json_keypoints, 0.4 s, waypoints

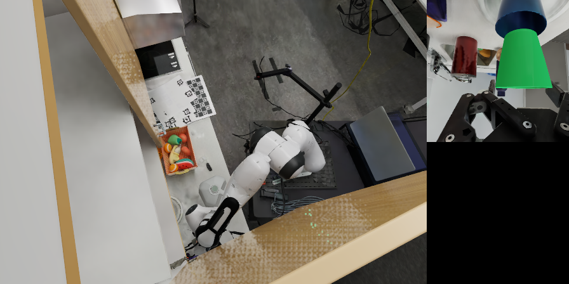R 362 543 172, -47 73 -49, -84 -55 -2, 81. Camera 425 383 1474, 0 -33 -94, -100 -1 0
{"arm": {"points": [418.7, 455.5, 231.7, 404.6, 571.1, 173.3, 319.9, 515.4, 171.6]}}

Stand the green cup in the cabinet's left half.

{"arm": {"points": [429.6, 379.8, 359.6, 435.5, 488.1, 299.7, 375.3, 473.8, 299.9]}}
